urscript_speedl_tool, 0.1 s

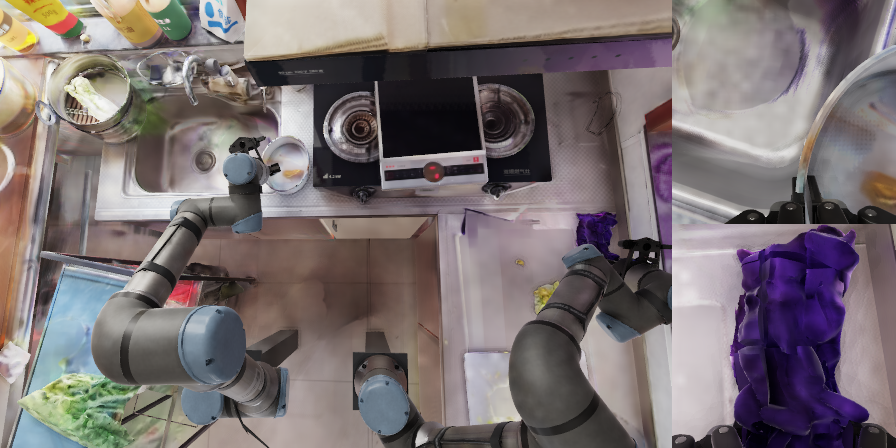R 666 1105 72, 2 94 35, 100 0 -7, 61. L -327 1082 342, -9 97 24, 94 0 33, 6. Camera 1309, -9 98 16, 100 9 0

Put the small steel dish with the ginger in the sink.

speedl(in_tool([-0.004, -0.007, -0.034, 0.00, -0.06, 0.01]), a=5) # right
rq_move(193) # right
speedl(in_tool([0.006, -0.022, -0.047, 0.00, 0.00, 0.00]), a=5) # left
rq_move(255) # left
